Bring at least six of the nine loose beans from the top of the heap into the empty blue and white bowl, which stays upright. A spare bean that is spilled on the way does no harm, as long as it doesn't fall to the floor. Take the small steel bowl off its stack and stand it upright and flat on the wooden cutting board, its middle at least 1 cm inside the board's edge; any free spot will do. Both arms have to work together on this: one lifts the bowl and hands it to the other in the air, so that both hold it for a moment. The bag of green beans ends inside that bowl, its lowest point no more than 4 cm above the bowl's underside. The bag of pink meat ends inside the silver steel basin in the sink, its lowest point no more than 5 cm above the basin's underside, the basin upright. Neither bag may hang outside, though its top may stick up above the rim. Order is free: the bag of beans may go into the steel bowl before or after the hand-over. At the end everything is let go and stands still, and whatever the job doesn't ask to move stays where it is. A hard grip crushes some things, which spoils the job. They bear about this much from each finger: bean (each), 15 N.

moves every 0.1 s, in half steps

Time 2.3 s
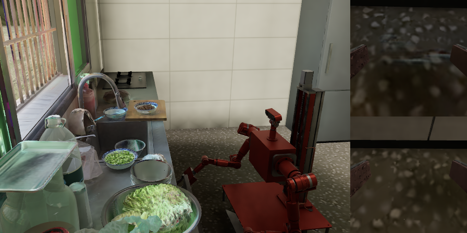C520 R503850787428569490487500599094e625807807 L547862588428568489485499599094e670809601 E500512

R508474487501498494500 L512494475
R515448482504496488500 L526492449498502498500
R519416468506492483500 L542488419497504493500
R524400459507490479500 L553484400497504493500
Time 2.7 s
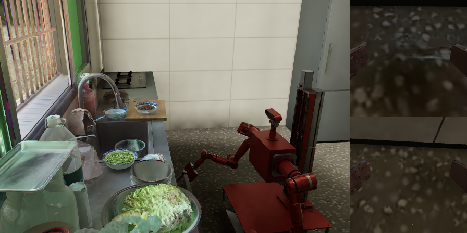C520 R507837781436576489481499598094e616805804 L552859576429570491487500599094e675806588 E500512

R525390453507490479500 L559480385495504493500
R527390455507490479500 L562480379495504493500
R525388455505490478500 L562474377495506493500
R525388453507490477500 L564472380497506492500
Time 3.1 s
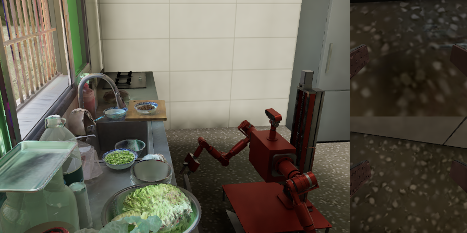C520 R512816771450585488473498596094e598796797 L564855554431572491490503599094e684795567 E500512

R525388455507490477500 L563464386497504492500
R525386453507490479500 L565456386495504493500
R525388453507490479500 L564444394495506493500
R525392455505490479500 L565438400495506491500
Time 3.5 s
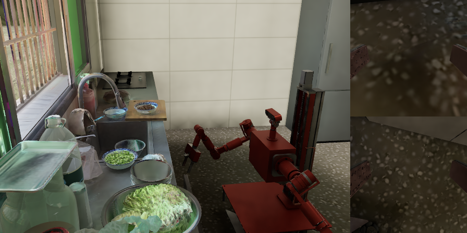C520 R519790759469594489464499593094e577774785 L578843528435576492494506600094e694769546 E500512

R519410464505492482500 L563428410497502490500
R516428472504494486500 L564418416500498488500
R510430487500498498500 L563370428506488485500
R507454493501502496500e526444421 L538408463506488489500
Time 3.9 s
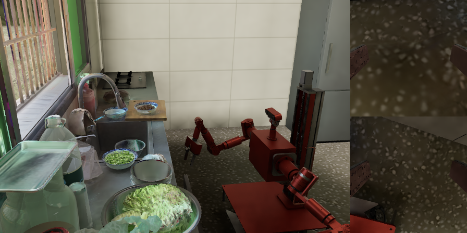C520 R522774753475596490459499591094e574758770 L591822512442581490491506599094e700749540 E500512

R502448502500502500500e518444456 L533384464506486489500
R500458502500502498500 L528414472503490490500
R499446504498502502500 L526374472503488492500
R497458506500502498500 L527410480505490493500
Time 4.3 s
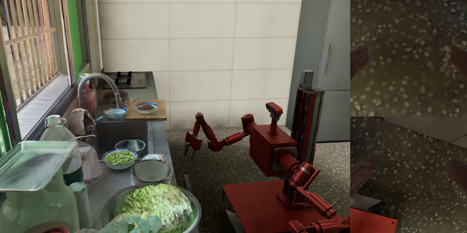C520 R522764752475596489458499591094e576747764 L598801506449585488483503598094e700738540 E500512

R499448504500502502500 L530380476505486491500
R497458504500502498500 L525408481503488490500
R497448506500502500500 L521368483503490492500
R497458506502502498500 L522404487503492492500
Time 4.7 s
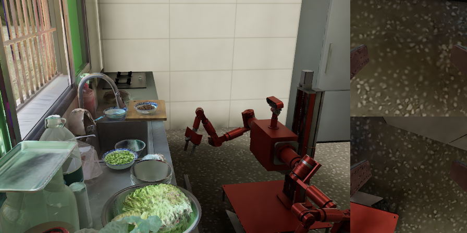C520 R522755752475596489458499591094e576738765 L603778502456589487474501597094e697727538 E500512

R499448504500502502500 L524374485505488493500
R497456504500502498500 L524406489505490493500
R499446506500502502500 L517374492503490494500
R497458506500502498500 L519410495503492492500
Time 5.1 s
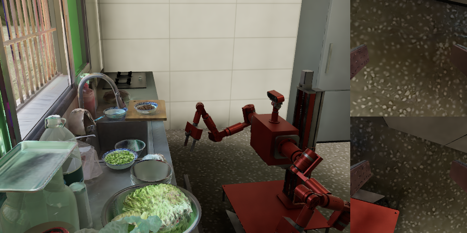C520 R522745752475596489458499591094e576728764 L608756500462592487467500594094e692715536 E500512

R499448504500502500500 L515376492503492492500
R497458504502502498500 L519412495503492494500
R499446506500502502500 L509396495500494498500
R497458506500502498500 L513432496503496496500
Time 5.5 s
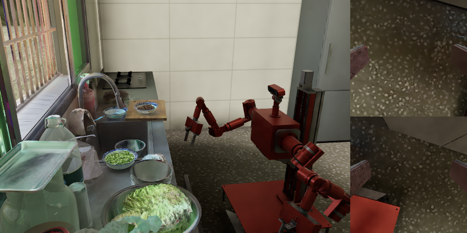C520 R522735753475596489459499591094e576718765 L611736499466593487463500593094e687702534 E500512

R499448506500502500500 L507404497503496496500
R497458504500502498500 L510432497503494496500
R499448504500502500500 L500434498
R497458506500502498500 L504458499
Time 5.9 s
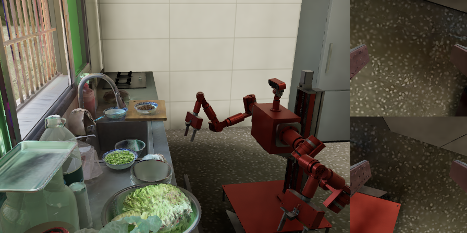C520 R522725753475596489459499591094e576708765 L612722499468594487461499592094e684690533 E500512

R499448506500502502500 L498442498
R497456504502502498500 L500458498
R499448504500502500500 L500442500
R497458506501502496500 L504458501
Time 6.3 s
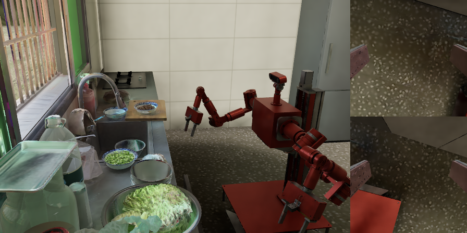C520 R522715753475596490459499591094e576698765 L612713499468594487461499592094e684681533 E500512

R499448506500502502500 L500444498
R497456504500502498500 L500458498
R499448504500502500500 L498442498
R497458506500502498500 L502458498
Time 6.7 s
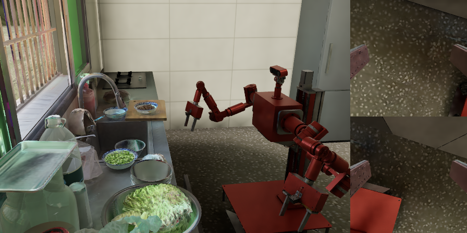C520 R522705753475596490459499591094e576688765 L612703499468594487460499592094e684671533 E500512

R499448506500502502500 L500442498
R497458504500502498500 L502458498
R497448504500502502500 L500444500
R497458506500502498500 L502458500
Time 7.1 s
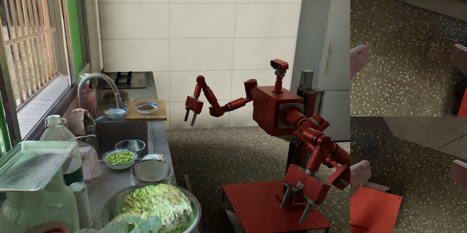C520 R522696753475596489459499591094e576679765 L612693499468594487461499592094e684661533 E500512

R499448506500502502500 L498442498
R499456504502502498500 L500458498
R499448504500502500500 L498442498
R497458506500502498500 L502458498
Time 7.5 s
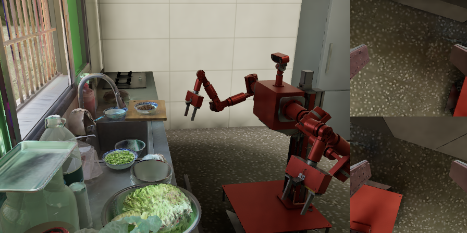C520 R522686753475596490459499591094e576669765 L612683499468594487460499592094e684651533 E500512

R499446506500502502500 L500442500
R497458504500502498500 L502458498
R499450504500502500500 L500442498
R497458506500502498500 L502458498
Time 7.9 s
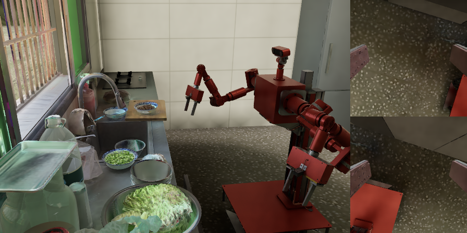C520 R522676753475596489459499591094e576659765 L612673499468594487460499592094e683642533 E500512

R499446506500502502500 L498442500
R497458504500502498500 L502458500
R499448504500502500500 L498442498
R497458506502502498500 L502460498
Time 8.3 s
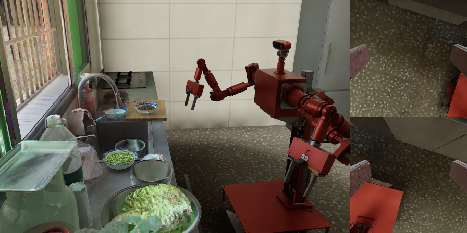C520 R522666753475596489459499591094e576650765 L612664499468594487460499592094e683632533 E500512

R499446506500502502500 L500442498
R497456504500502498500 L502456498
R497482504 L498480498
R497496506 L502496498
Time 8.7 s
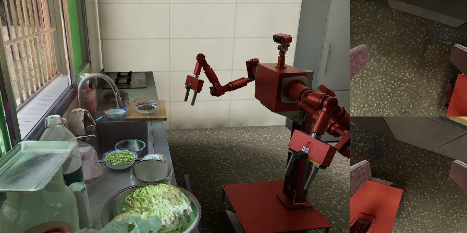C520 R522660753476597490458499591094e575642765 L612657499468594487460499592094e684625534 E500512

R497502506
R499502504
R499502506
R497502506
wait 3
B504497497
B508494495
B512492494
B515490494
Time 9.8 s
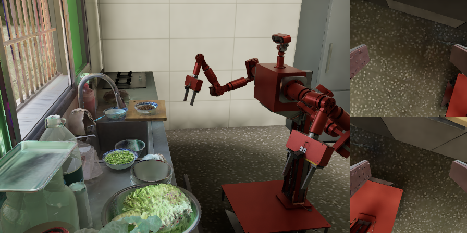C520 R520660755476597490459499591094e574642766 L609657500468594487461499592094e681625534 E500512

B516489493
B516489493
B516489494
B516489493
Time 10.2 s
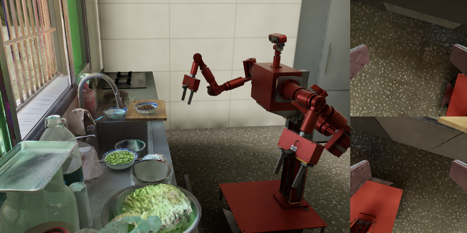C520 R516660759476597491461499592094e570642770 L602657503468594488462499593094e674625536 E500512

B516489493
B516489493
B516489493
B516489493
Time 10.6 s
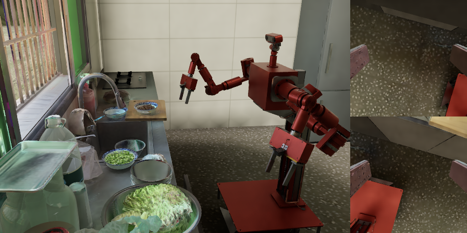C520 R512660763476597491462499592094e566642773 L594657506467594488463499593094e667625538 E500512

B515489494
B515489493
B515489493
B516489493
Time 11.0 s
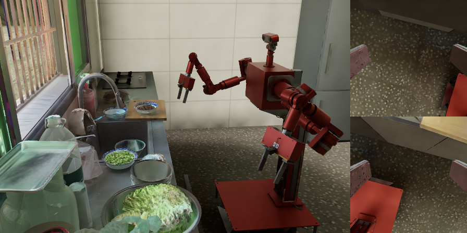C520 R509660767476597491463499593094e563642776 L588657509467594488465499594094e661625540 E500512

B516489493
B516489493
B516489493
B516489493
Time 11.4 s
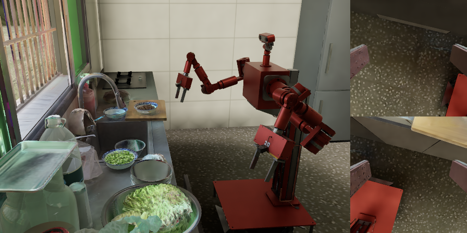C520 R505660772475597492464499593094e559642780 L580657513467594489466499594094e654625543 E500512

B516489494
B516489494
B516489493
B516489493
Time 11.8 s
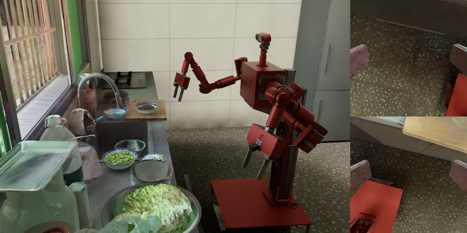C520 R501660776475597492466499594094e556642784 L573657516467594489467499594094e647625545 E500512

B516489493
B516489493
B516489493
B515489493
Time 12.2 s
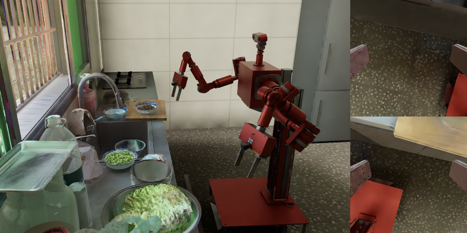C520 R498660780475597492467499594094e552642788 L566657520467594490469499595094e640625548 E500512

B515489493
B515490493
B516490493
B516490494
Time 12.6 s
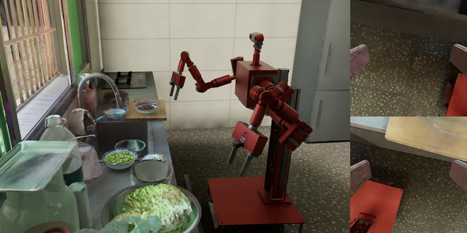C520 R495660784475597493468499595094e549642791 L559657523467594490470499595094e634625550 E500512

B516489494
B516489493
B516489493
B516489493
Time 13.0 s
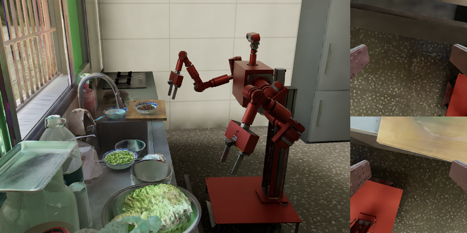C520 R491660789475597493470499595094e545642795 L552657527467594491471499596094e627625553 E500512

B516489493
B516489493
B516489493
B516489493
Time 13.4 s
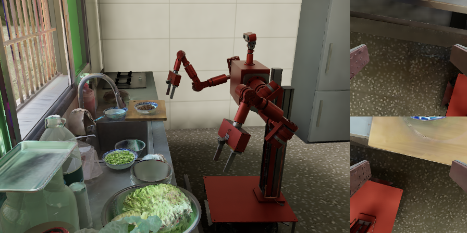C520 R487660794475597493471499596094e542642799 L545657530466594491472499596094e620625556 E500512

B516489493
B516489493
B516489494
B516489494
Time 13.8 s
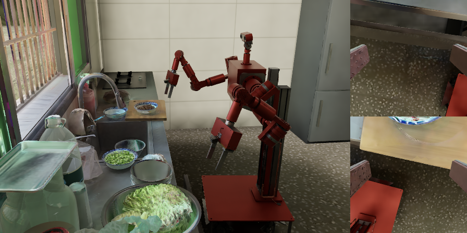C520 R484660798475597494472499596094e539642802 L538657534466594492474499596094e614625558 E500512

B515489493
B515489493
B515490493
B516490493
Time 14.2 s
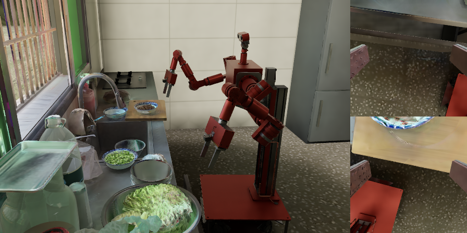C520 R481660803475597494473499596094e536642807 L531657538466594492475499597094e607625561 E500512

B516490493
B516489493
B516489493
B516489493
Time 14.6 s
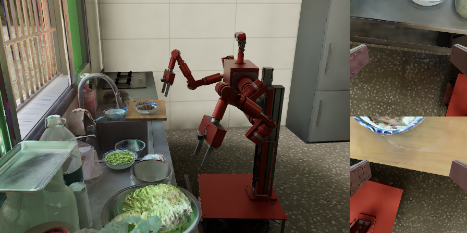C520 R477660808475597494475499597094e532642810 L524657542466594493476499597094e601625564 E500512

B516489493
B516489493
B516489493
B516489494
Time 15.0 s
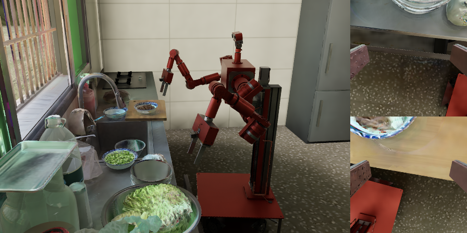C520 R474660813475597495476499597094e529642815 L517657546466594493478499597094e594625567 E500512

B516489494
B516489493
B516490493
B516490493
